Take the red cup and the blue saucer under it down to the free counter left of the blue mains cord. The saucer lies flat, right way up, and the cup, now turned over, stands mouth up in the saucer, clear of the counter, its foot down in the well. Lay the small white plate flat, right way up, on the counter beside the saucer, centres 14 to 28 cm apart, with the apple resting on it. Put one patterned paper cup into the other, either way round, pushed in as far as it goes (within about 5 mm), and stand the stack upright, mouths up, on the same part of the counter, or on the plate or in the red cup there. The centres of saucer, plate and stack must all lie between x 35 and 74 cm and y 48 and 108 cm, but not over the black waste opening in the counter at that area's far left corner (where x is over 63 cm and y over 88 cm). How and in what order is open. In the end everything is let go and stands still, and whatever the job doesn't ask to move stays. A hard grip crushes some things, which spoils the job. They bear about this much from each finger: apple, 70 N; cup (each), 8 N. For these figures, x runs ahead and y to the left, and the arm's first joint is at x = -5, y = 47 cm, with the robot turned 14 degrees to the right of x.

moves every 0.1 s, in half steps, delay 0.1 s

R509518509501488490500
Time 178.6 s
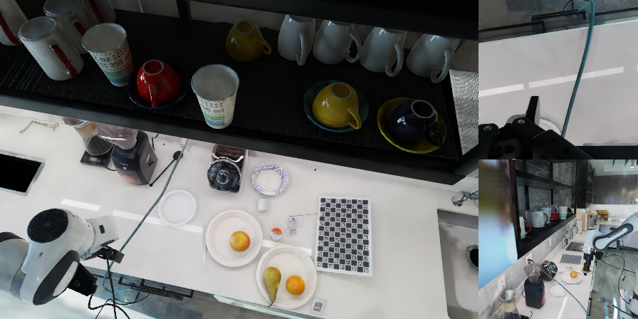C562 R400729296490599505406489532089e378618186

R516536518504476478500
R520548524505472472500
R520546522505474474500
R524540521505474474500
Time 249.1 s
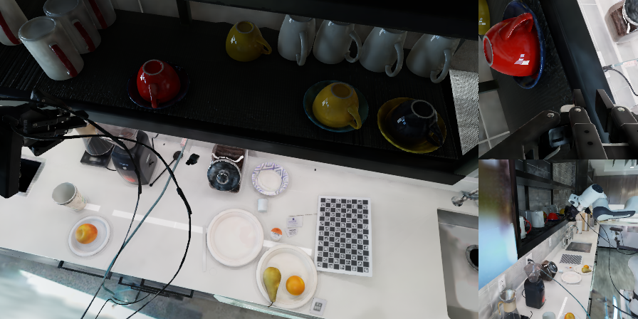C562 R426622343555560558459580456017e401620191

R539452516
R509488507
R492510501
hold
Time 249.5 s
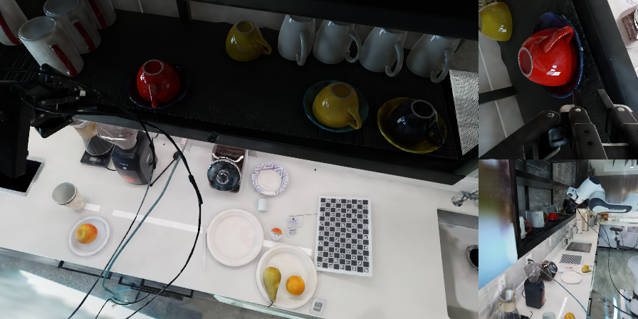C562 R430616345555561557459580456017e400620196

hold
hold
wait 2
R517516512502498498500
R534534524
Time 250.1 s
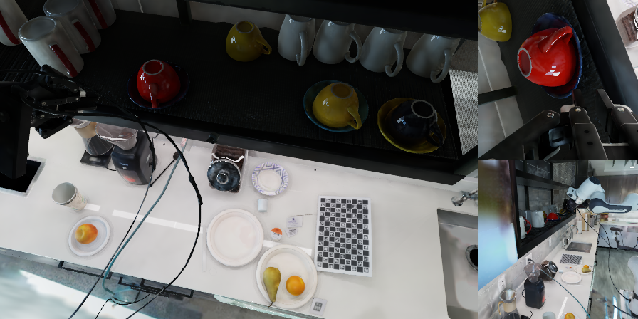C562 R431616345555560558459580456017e400620196

R543546530504498498500
R539540530
R533534529502498498500
R537536532502498498500
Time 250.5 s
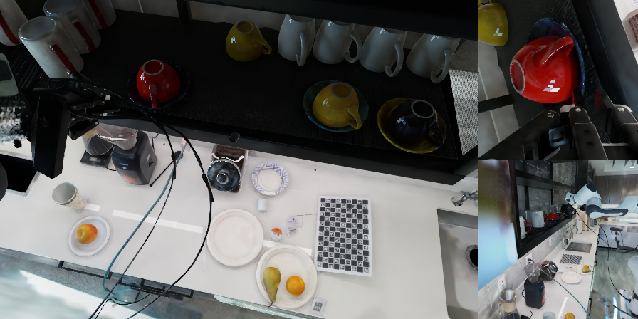C562 R440625351555558559460581457017e400620197

R527528529
R518520524
R510512517
R511510515
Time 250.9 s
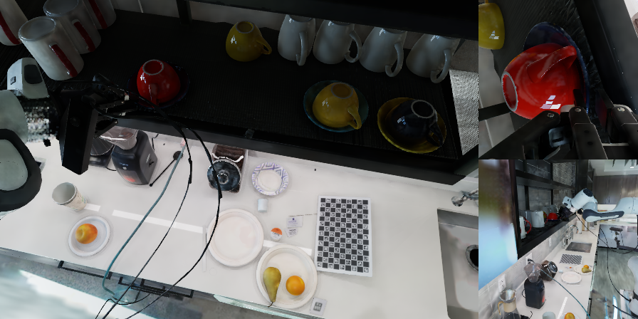C562 R444630355555558560461582457017e400619200

R509508513
R505504511
R503502506
R502500504
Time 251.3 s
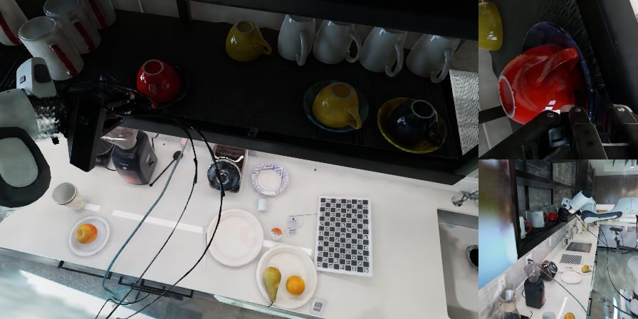C562 R446632357555558560461582457017e399619202

R500500502500500500483
R500500502500500500483
R500500502500500500486
hold
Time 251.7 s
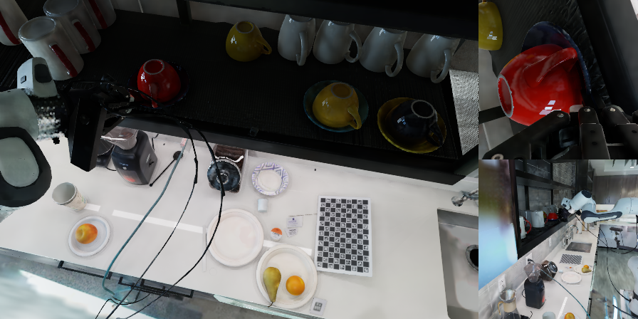C562 R446632357555558560461582457004e399619202

hold
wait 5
R498490498
R496482496
R489466485502500498496
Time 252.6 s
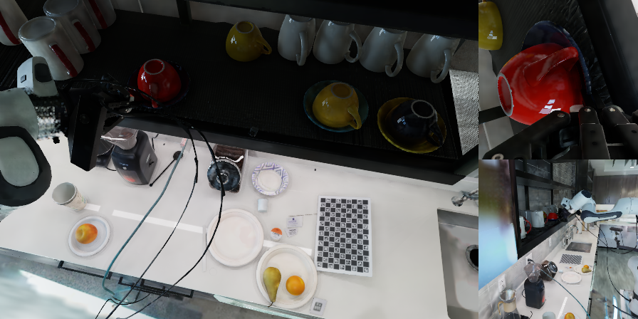C562 R446631357555558560461582457004e399619202

R481458474502500496496
R477456468505500494496
R479460468
R488478481
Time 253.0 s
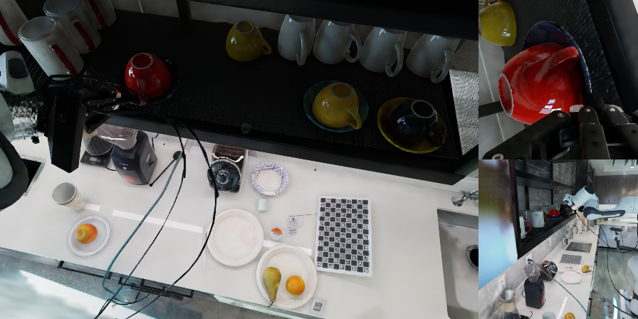C562 R441623353556555562463583459004e400620198

R497492490
R504498498
R502496498
R502494500
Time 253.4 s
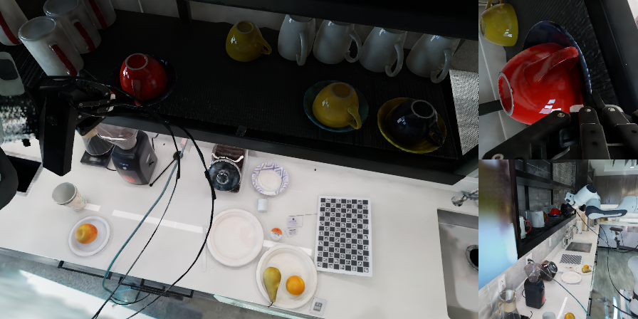C562 R441622351556556562463583459004e401620197

R502494498
hold
hold
hold
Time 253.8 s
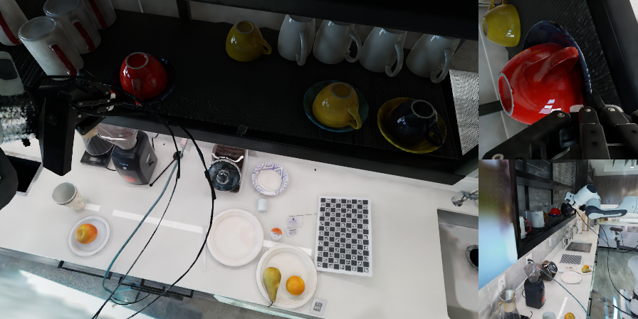C562 R441622351556555562463584459004e401620196

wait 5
R482500476500506500496
R466500454500510500496
R454500439500512500496
R462502440500512500496
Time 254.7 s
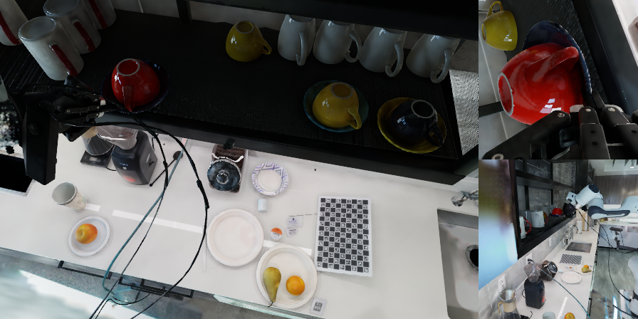C562 R436621345559555559461584461004e401620192

R466504442500512498496
R461502444500512498496
R459502444500512500496
R461502444498512500496
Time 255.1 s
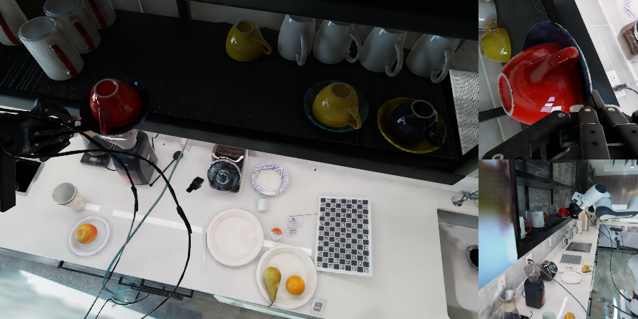C562 R428622334564554554458584465004e402622184

R457508447498512500496
R455516451500512500496
R451534467500510500496
R452544479500510500496
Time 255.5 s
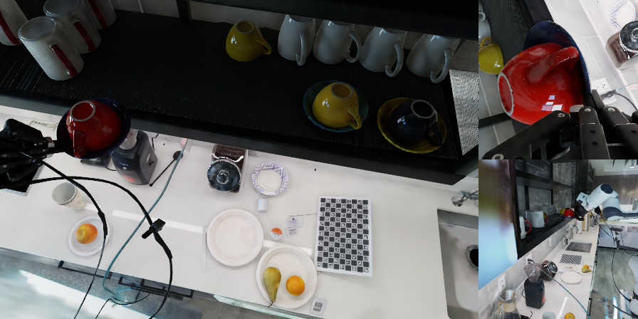C562 R419624323568555549455584469004e401622180

R457542488498508500496
R458542498498506500496
R459548504500506500496
R459556508500506500496
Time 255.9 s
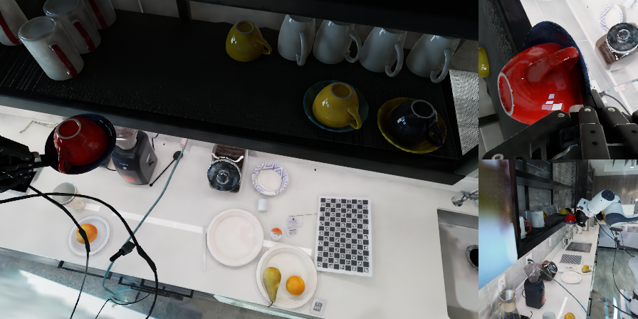C562 R409633321571555545454584471004e399622180

R457556508498506500496
R457552508498506500496
R457552508500506500496
R457554508500506500496
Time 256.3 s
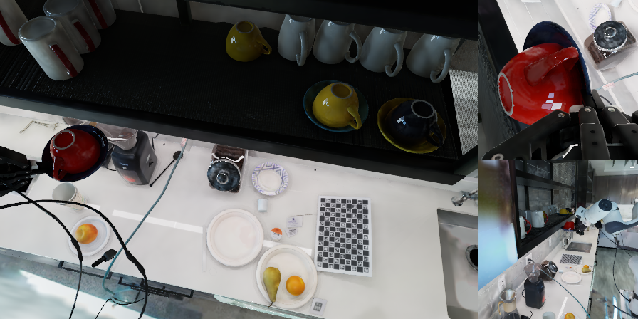C562 R399646323573554542453584473004e396620185

R459554506
R459552506498506500496
R455552506498506500496
R455552504498506500496
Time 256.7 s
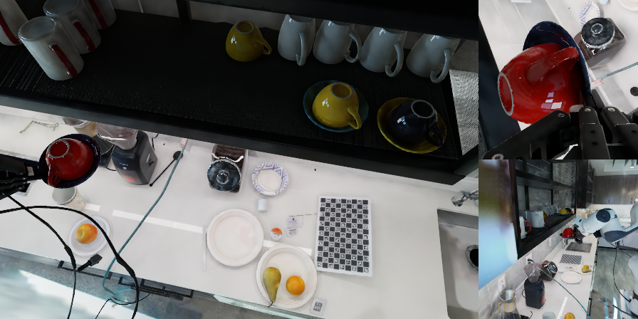C562 R390657325574554539452584474004e392619190

R457550504
R460552502500504500496
R458554502
R455554504498504500496
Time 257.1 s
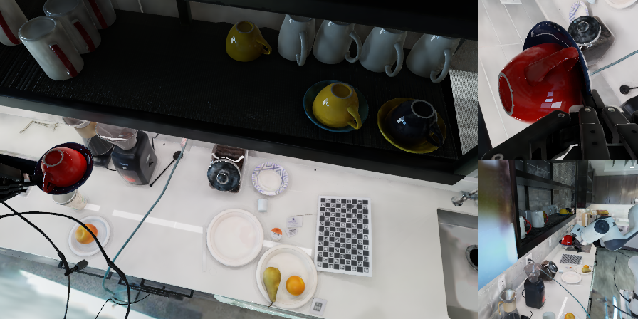C562 R381668326575554538451584476004e387618195

R456552502
R458552502498504500496
R458550500
R458552500
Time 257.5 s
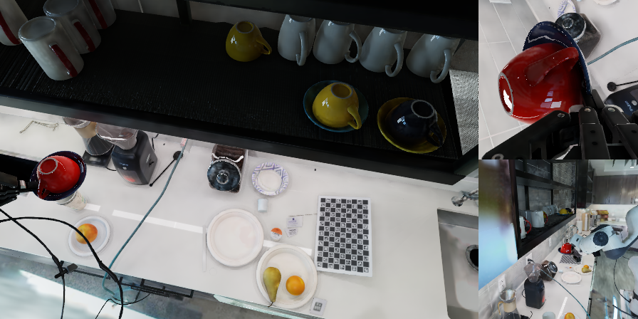C562 R372678326575555537451584476004e383617201

R456552500500504500496
R456552500
R456552500
R456550498
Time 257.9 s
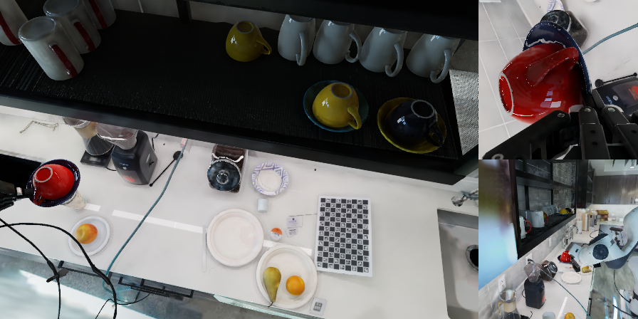C562 R363689326576554536451584477004e377618207

R458550498
R458550500
R458552500498504500496
R456550500
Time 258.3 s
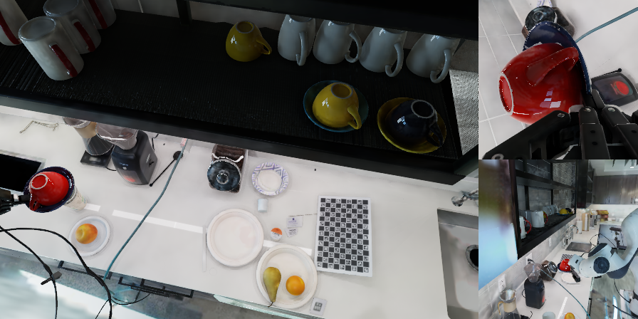C562 R354700326576555536450584477004e371619213

R456550500
R456550498
R458550498
R456550500
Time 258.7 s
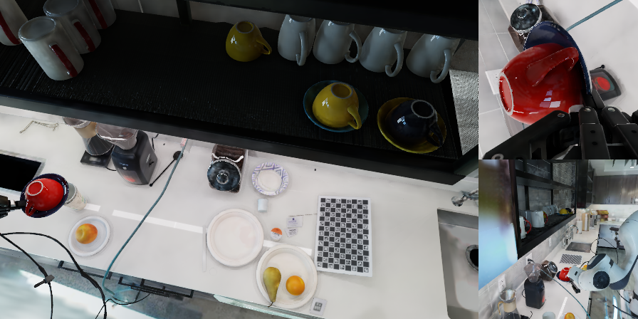C562 R344711326576555535450584477004e364622220

R458550500
R458550498500504500496
R458550498
R456550500
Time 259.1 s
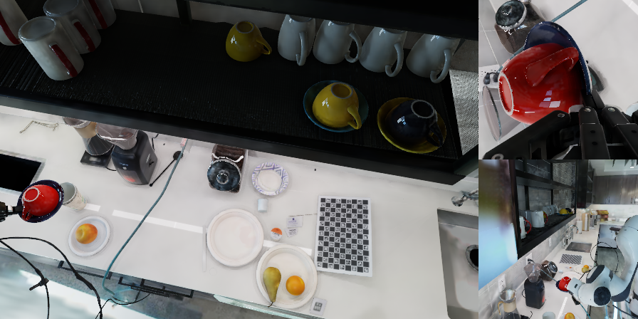C562 R335722326576555535450583478004e356626227

R458550498
R458550498
R458550500
R458548500498504498496
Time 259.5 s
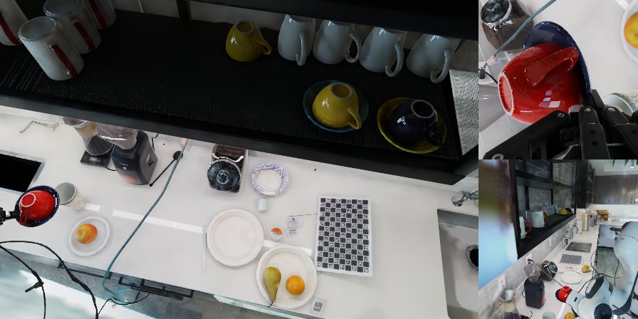C562 R326733326576555535449583478004e348631233

R456550498
R456550498
R458548498
R460548498
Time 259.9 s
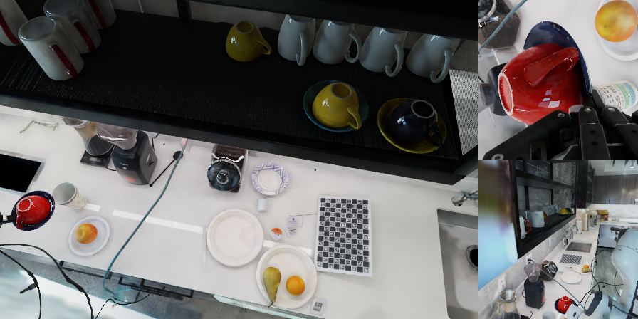C562 R315746326576555534449583478004e339640239

R458548498500504498496
R458548498
R458550498
R458550500
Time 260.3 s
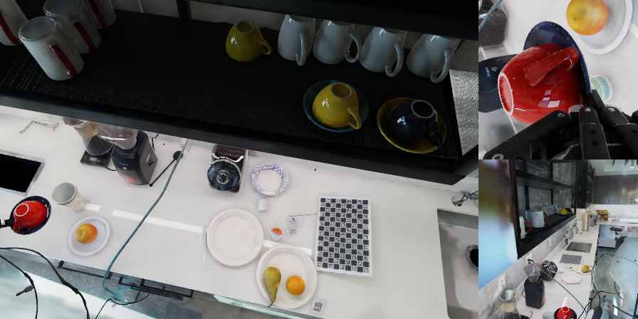C562 R306757326576555533449583479004e331650243

R458548498498504498496
R458548498
R456548498
R458548498
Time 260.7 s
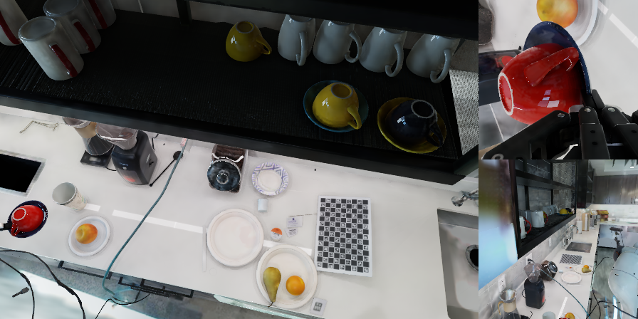C562 R297768326577556532449583478004e324662246

R460550498
R460550500500504498496
R462550500
R474554501
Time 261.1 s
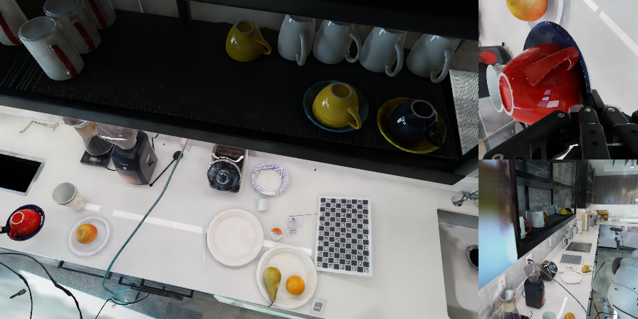C562 R289778326577556532448583479004e319673247

R485552505
R495538506
R499528506
R502524504
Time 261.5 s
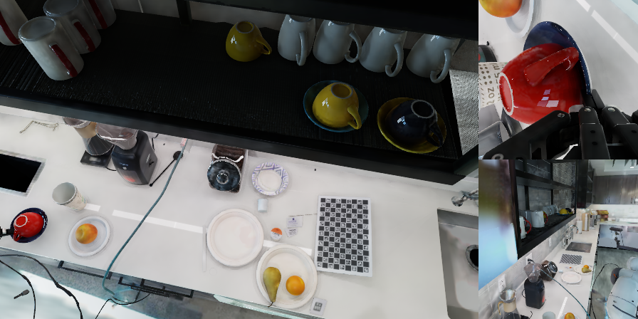C562 R285788327577556531448583480004e316686248

R504526502
R506522505
R504512504
R502508502
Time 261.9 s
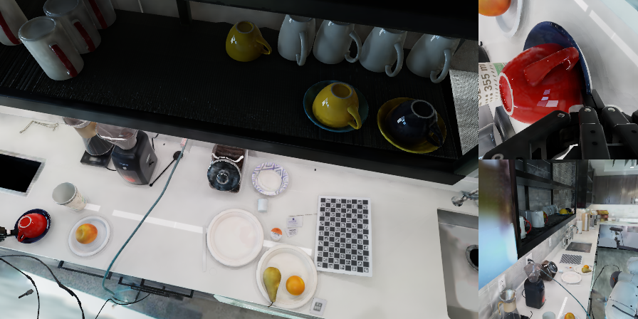C562 R286793328577555531448583480004e316690249

R502512500
R502512498
R502510500
R502506500
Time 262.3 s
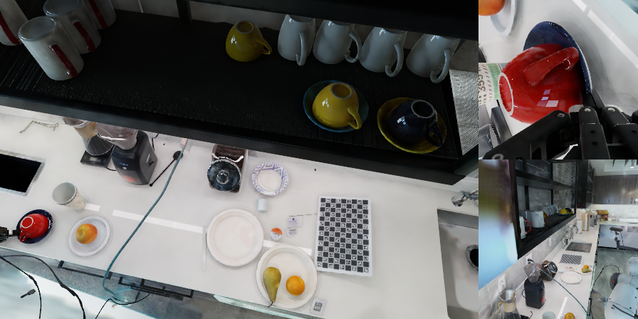C562 R286796328577556531448583479004e316693249

R502506498
R502504498
R502500500500500498514
R502498498500500498513
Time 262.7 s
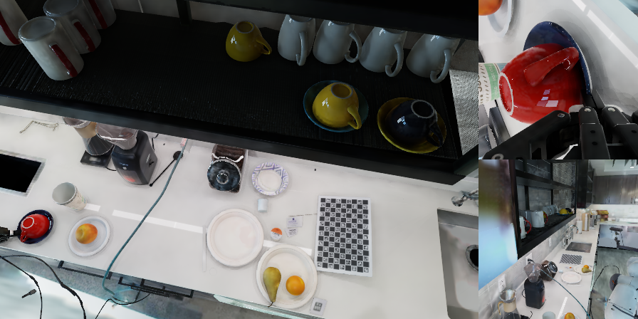C562 R286797328577556531448583479005e315694249

R502500498500500498512
R502500496
R502502496
R502502498
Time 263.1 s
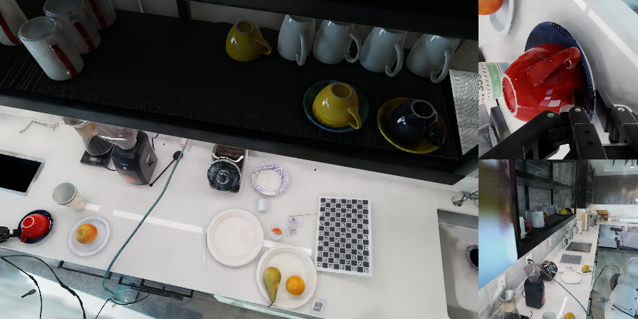C562 R286797328577555531449583480017e315694249

hold
hold
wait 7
R488490495
R479482490
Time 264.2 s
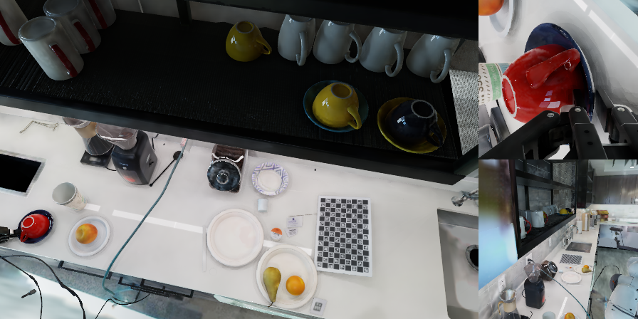C562 R286797328578555531449584480017e315694248

R470474483496496496517
R470476481493492493517
R483486484489484487514
R497492488486478480505
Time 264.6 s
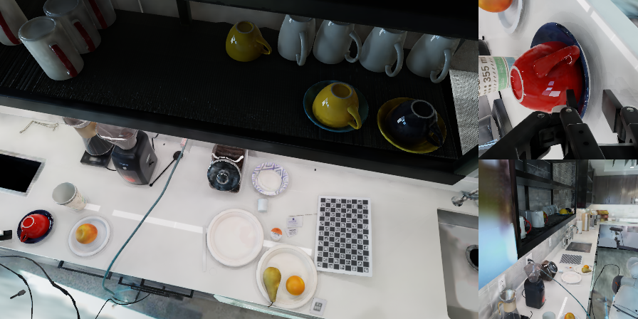C562 R280791324578552534455585472034e313695245

R503496488484476478500
R501494486484476478500
R499490486484474478500
R501492486484474478500
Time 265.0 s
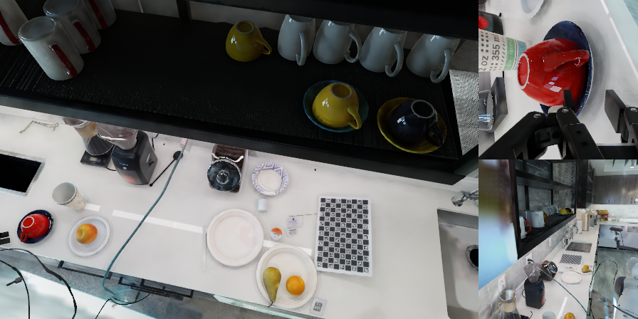C562 R280791322580544542477586455034e311694243

R499494486484474480500
R499494488484474480500
R499494486484474478500
R501494486484476478500
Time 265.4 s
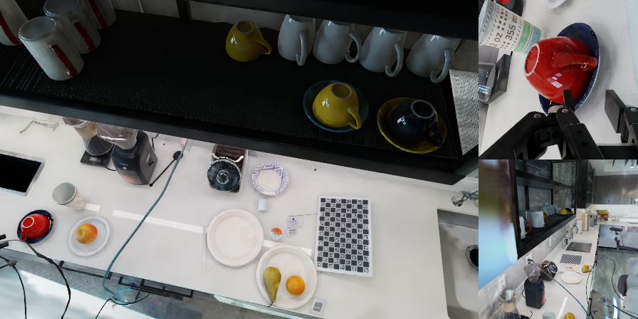C562 R280790319578538551497582443034e310690240

R499494486484476480500
R499492488484474480500
R503494488484474478500
R505498486484476476500
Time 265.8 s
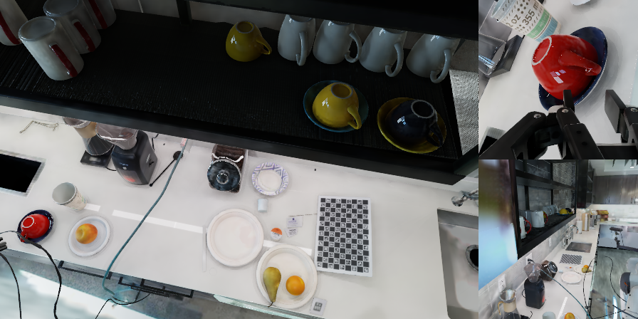C562 R280788316573531561524572435034e309686238

R507500491486478475500
R507498493489478473500
R511498493491478471500
R513500495491480471500
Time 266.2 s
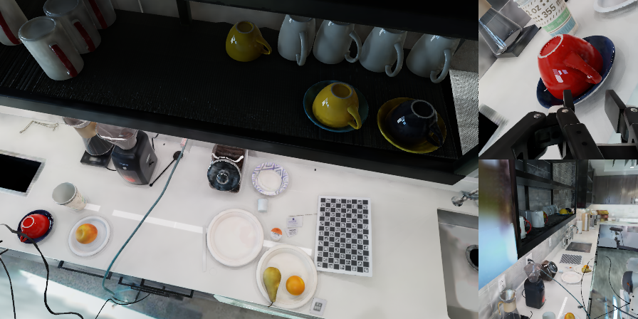C562 R281788314569524569545560434034e309684236

R513500495491480471500
R512500497493480471500
R515502495493480469500
R513502495493482469500
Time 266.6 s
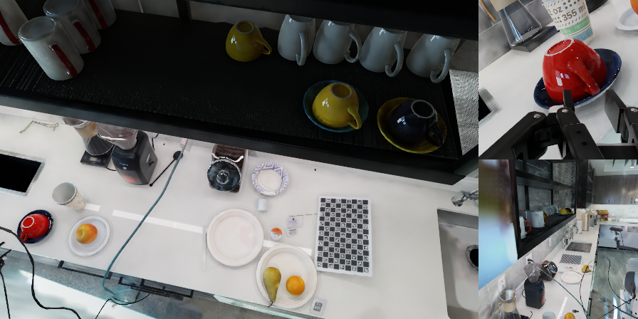C562 R284789314563514577566543438034e308684234

R510502497491482471500
R512504497491480469500
R508502497496488483500
R508502497495488485500
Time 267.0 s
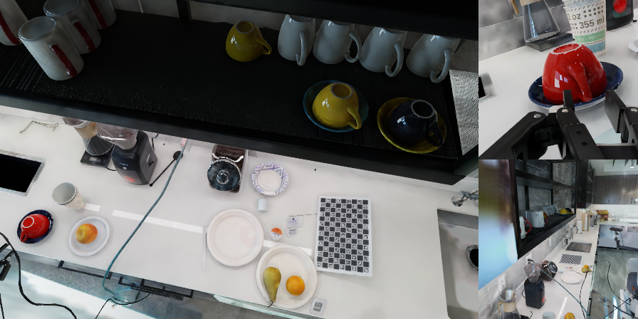C562 R287790313555506583580523445034e307684232

R504500498492486477500
R508502497494486481500
R509504495496486483500
R506500499492484477500
